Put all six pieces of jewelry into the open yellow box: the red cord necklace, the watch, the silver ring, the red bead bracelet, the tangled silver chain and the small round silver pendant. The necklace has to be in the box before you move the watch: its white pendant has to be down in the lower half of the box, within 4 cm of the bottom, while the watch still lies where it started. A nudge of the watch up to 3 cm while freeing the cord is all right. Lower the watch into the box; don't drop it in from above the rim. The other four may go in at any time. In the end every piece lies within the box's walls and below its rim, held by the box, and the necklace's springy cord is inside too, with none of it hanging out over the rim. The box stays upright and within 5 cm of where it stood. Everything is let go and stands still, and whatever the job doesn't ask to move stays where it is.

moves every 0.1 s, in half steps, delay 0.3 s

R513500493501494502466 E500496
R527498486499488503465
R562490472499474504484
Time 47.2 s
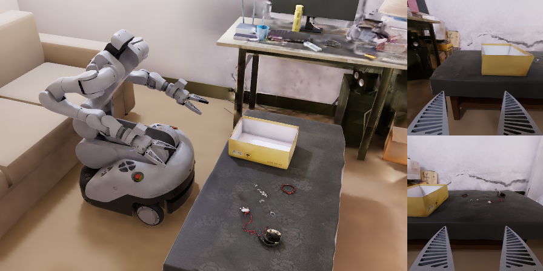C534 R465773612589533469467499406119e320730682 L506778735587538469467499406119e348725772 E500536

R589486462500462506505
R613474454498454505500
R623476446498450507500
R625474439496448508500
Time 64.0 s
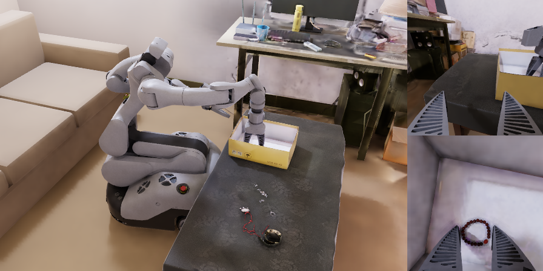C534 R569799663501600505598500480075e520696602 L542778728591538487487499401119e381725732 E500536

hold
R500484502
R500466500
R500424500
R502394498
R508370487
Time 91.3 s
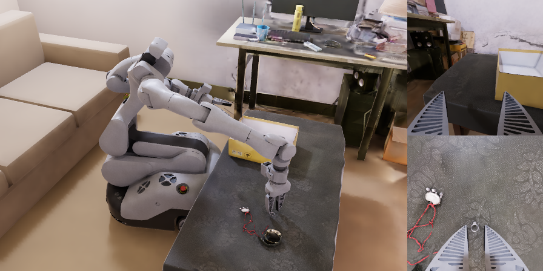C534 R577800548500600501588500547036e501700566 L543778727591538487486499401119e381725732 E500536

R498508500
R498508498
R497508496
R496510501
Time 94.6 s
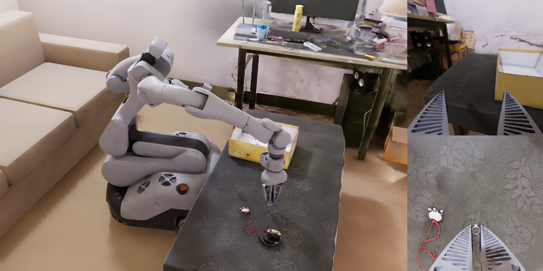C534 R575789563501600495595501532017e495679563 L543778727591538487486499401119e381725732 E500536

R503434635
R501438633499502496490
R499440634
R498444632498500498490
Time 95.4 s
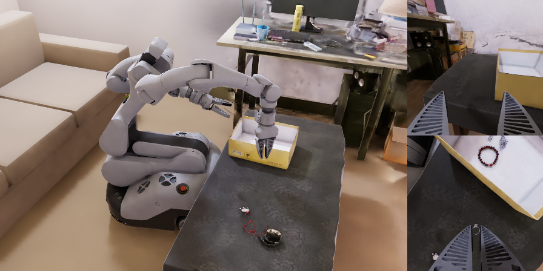C534 R573768616501600494596501529017e502660579 L543778727591538487486499401119e381725732 E500536

R494496642519512503490
R494500642521512505490
R492502641521512505490
R492510641523512505490e534546538
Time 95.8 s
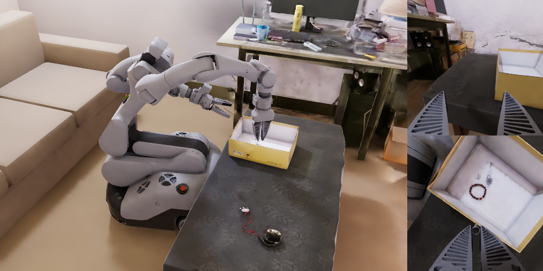C534 R571764644500600505598499521017e508659589 L543778727591538487486499401119e381725732 E500536

R491516639523514505490e535558535
R489554605517512506490
R490584574508506503490
R490602542
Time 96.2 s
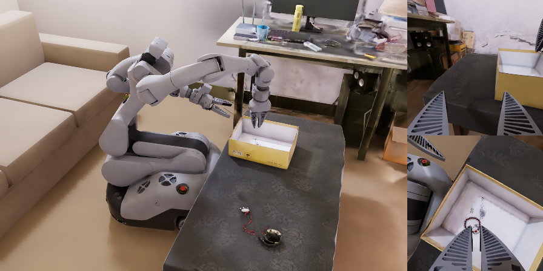C534 R570765672499598521599499512017e514666597 L543778727591538487486499401119e381725732 E500536

R491608523
R493602509e514578500
R497590507e510576499
R497562507
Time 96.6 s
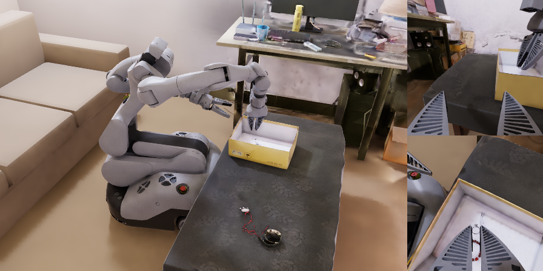C534 R569783681498597524600499509017e518678601 L543778727591538487486499401119e381725732 E500536

R499540506
R503516506
R503504506
R505498503
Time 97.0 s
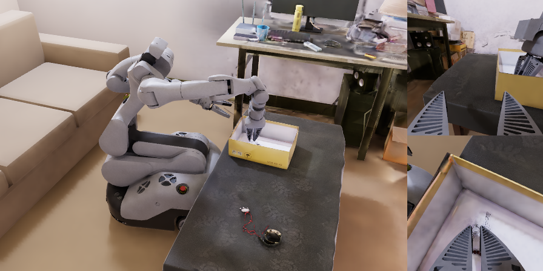C534 R569797681498597524600500509017e520688601 L543778727591538487486499401119e381725732 E500536

R505498503
R505498503
R505498503
R505498503
R503500504
R500500502
hold
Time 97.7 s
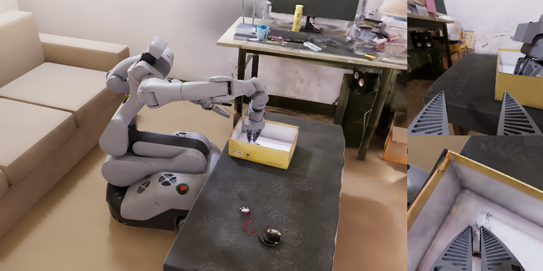C534 R569798681498597525600500509017e520689601 L543778727591538487486499401119e381725732 E500536

hold
R500498502500500500538
R500498502500500500538
R500482502500500500531
R500466500500500500506
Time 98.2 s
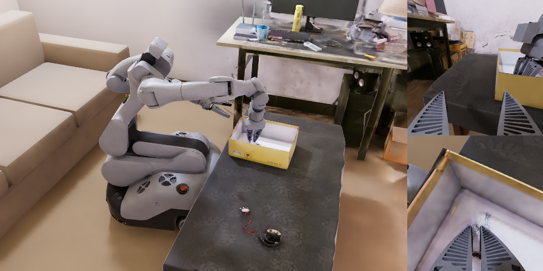C534 R569798681498597525600500509023e520689601 L543778727591538487486499401119e381725732 E500536

R502424498
R502390498
R502366486
R500362472e482438472
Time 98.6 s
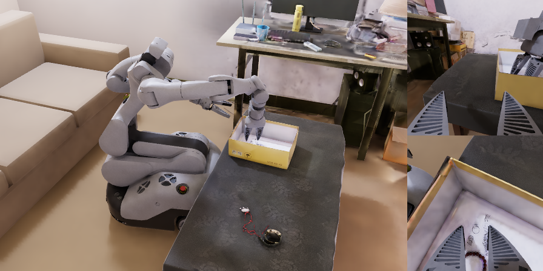C534 R568791682497597525599500510053e519685601 L543778727591538487486499401119e381725732 E500536

R496394428493498497500e475448453
R491438382485494496500
R486470361481492497500
R485482363483490496500
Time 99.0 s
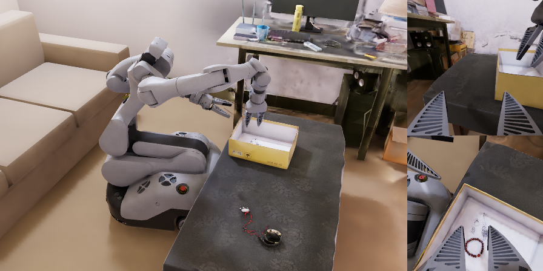C534 R567767676498597524599500512053e516673595 L543778727591538487486499401119e381725732 E500536

R483492361483490496500
R483492361485492496500
R481494363485492496500
R481498363486492498500
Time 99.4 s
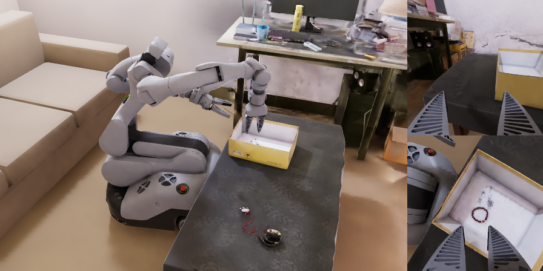C534 R564765648498599510598500519053e508666582 L543778727591538487486499401119e381725732 E500536

R481510365490492497500
R482520369496492499500
R478528374500494500500
R480532374500494498500
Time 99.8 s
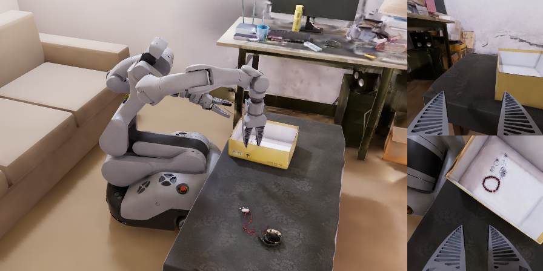C534 R560767620500600500597500525053e496665569 L543778727591538487486499401119e381725732 E500536

R478536374500494498500
R479536376500494500500
R480536374500494500500e439522466
R482536373500494498500e444520472
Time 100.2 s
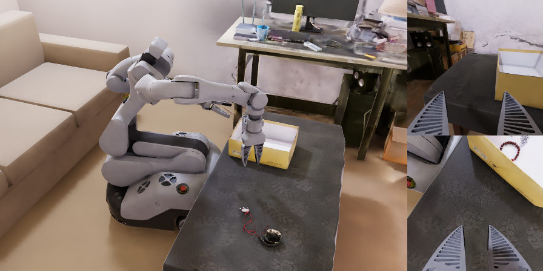C534 R556775593501600498595500531053e483670557 L543778727591538487486499401119e381725732 E500536

R491530376499494496500
R487532379500494498500
R487542405
R489552433500498500500
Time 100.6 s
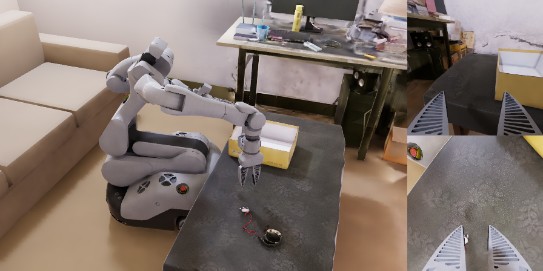C534 R552783567501600496593500536053e473675550 L543778727591538487486499401119e381725732 E500536

R489548463
R490540485
R493522495
R494510497
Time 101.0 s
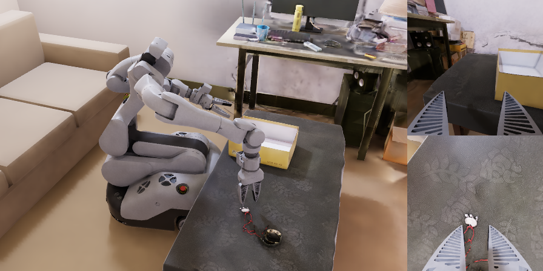C534 R551791553502600496592500539053e469680548 L543778727591538487486499401119e381725732 E500536

R497504496
R497504496
R497504496
R498502498
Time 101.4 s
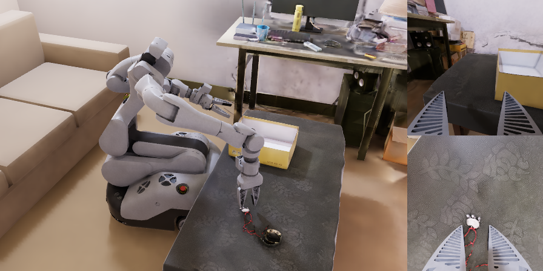C534 R550793552502600496592500538053e469681548 L543778727591538487486499401119e381725732 E500536

R498502498
R498502498
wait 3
R494510503
R493518505
R491522507
R493520507
R495518505
R498516500
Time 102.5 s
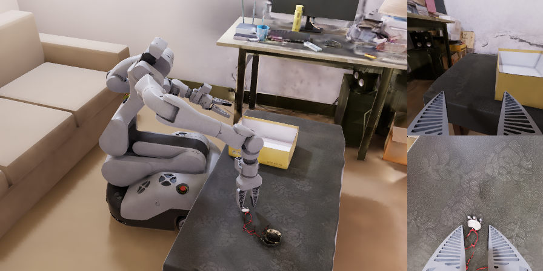C534 R549796553501600496592500539053e469682548 L543778727591538487486499401119e381725732 E500536

R498514500
R500512498
R502510498e498512498
R502508498e496512499
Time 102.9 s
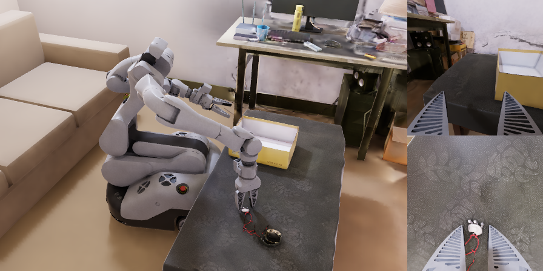C534 R548799554501600496592500539053e469683548 L543778727591538487486499401119e381725732 E500536

R500506500
hold
hold
hold
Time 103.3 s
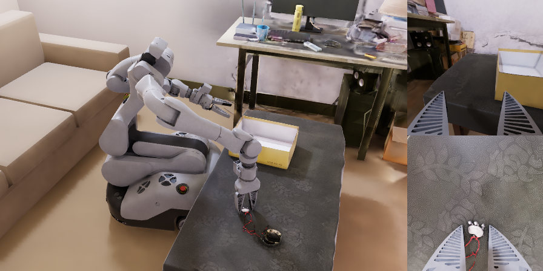C534 R548801553501600496592501539053e469684548 L543778727591538487486499401119e381725732 E500536

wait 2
R504500499500500498460
R504500499500500498460
R502500500500500500465
R502500502500500500473
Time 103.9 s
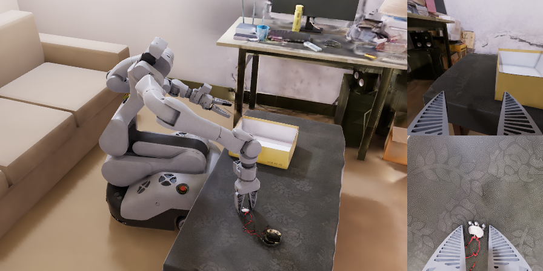C534 R548801553501600496592500539035e469685548 L543778727591538487486499401119e381725732 E500536

R500500502500500500474
R500500502500500500474
hold
hold
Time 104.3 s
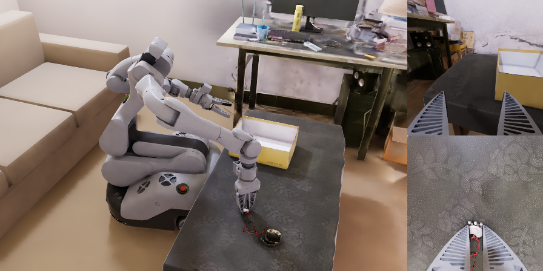C534 R548801553501600496592500539027e469685548 L543778727591538487486499401119e381725732 E500536

hold
hold
hold
R503490504498508498490
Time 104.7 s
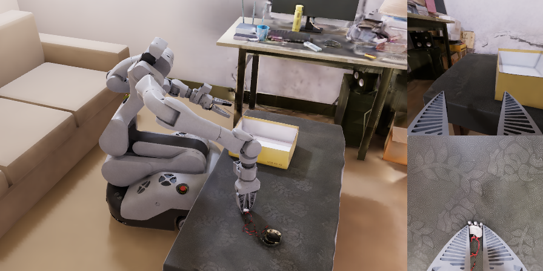C534 R548801553501600496592500539027e469684548 L543778727591538487486499401119e381725732 E500536

R503478510496514499490
R509450519494528499490
R512430527492540497490
R521412533487548496490
R521406535485552496490
R519410538483550496490
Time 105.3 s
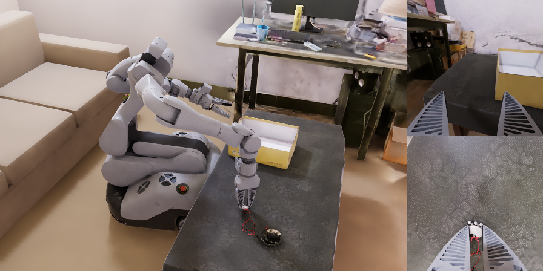C534 R548794556500600491598502521027e470681549 L543778727591538487486499401119e381725732 E500536

R517414538484550498490e568428549
R520408554503548495490e540436539
R535392562516544488490
R538390571526544484490
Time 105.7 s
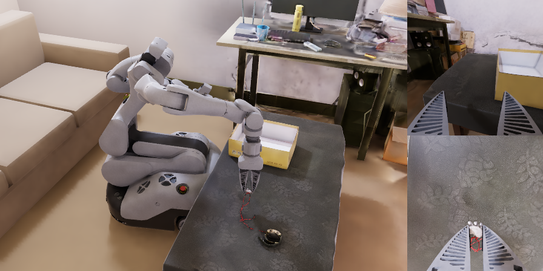C534 R550778565495598483599502483027e477672553 L543778727591538487486499401119e381725732 E500536

R533396576528546486490
R531398578526536486490
R531396580524528487490e496464513
R534394584524514485490e492458515
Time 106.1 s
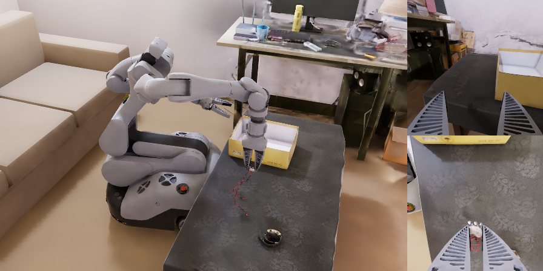C534 R557757580500600499589500454027e481663558 L543778727591538487486499401119e381725732 E500536

R540386585520504481490
R542400599520498483490
R541416607518496485490
R541452618513488492490
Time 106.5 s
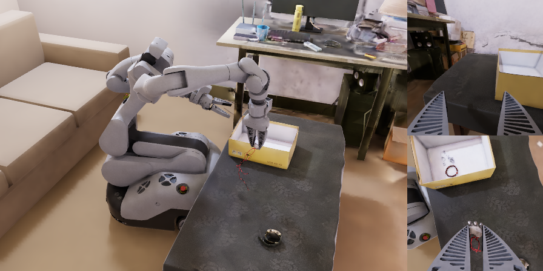C534 R563737598510598516583501444027e482658561 L543778727591538487486499401119e381725732 E500536

R540480626510482497490
R543498633508478497490
R543502637508478497490
R541506638508478499490
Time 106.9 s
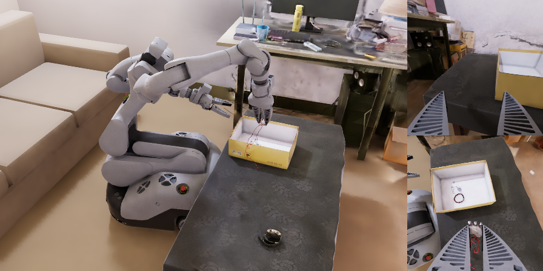C534 R572725621516595527586500450027e488654568 L543778727591538487486499401119e381725732 E500536

R541506638508476499490
R540506640508476499490
R540506642508478497490
R536528630506478497490
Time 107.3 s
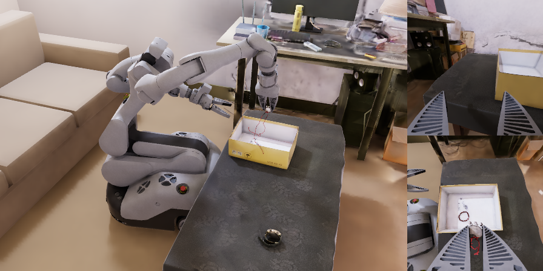C534 R581724647513593534593500463027e501655581 L543778727591538487486499401119e381725732 E500536

R532550617504478499490
R521582576496486501490e546560566
R508604543490494503490e533558548
R500618516487500506490
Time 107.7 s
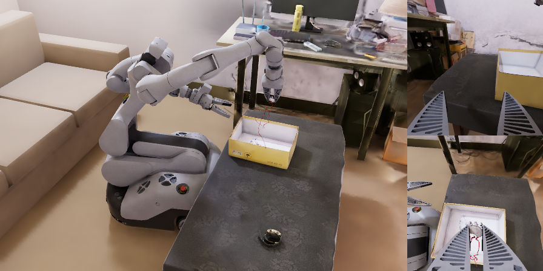C534 R589728672510591540597500477027e512661596 L543778727591538487486499401119e381725732 E500536

R501618504486500504490
R498616498488500504490
R495618497488500504490
R496618499486500504490
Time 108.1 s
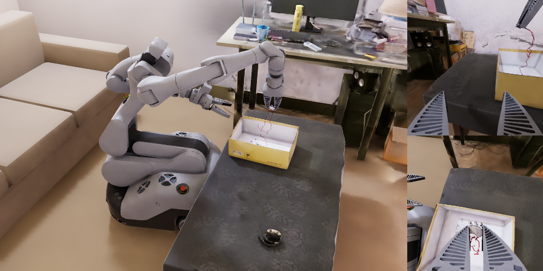C534 R590749678507594533598500480027e518671605 L543778727591538487486499401119e381725732 E500536

R496616499486500504490
R498616500488500504490e513578535
R496616501488500504490e509584537
R489610506491500505490
